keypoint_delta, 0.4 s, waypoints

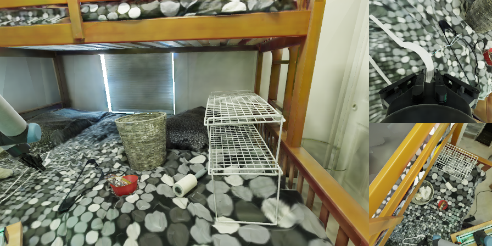R -692 476 810, 39 90 20, 89 -31 -33, 19. Camera 541, 0 31 95, 100 2 0

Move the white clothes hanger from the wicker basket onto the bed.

R500505499517493494484505506
